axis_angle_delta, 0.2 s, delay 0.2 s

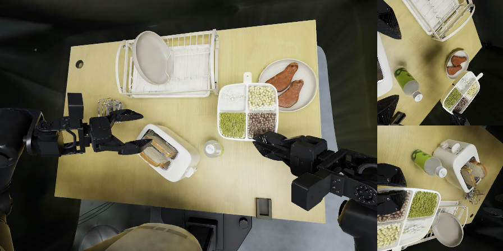R 328 -252 279, 29 71 -65, 88 6 46, 6. L 360 57 297, 19 -74 -65, -77 -52 36, 92. Camera 300 -199 852, 12 24 -97, 3 -97 -23

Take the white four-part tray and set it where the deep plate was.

right position: 0.5 -0.9 -1.7; rotation: 0.18 -0.16 -0.97 2.7; gripper: 0.0
left position: 0.0 0.0 0.0; rotation: -0.17 -0.98 -0.12 0.1; gripper: 9.2
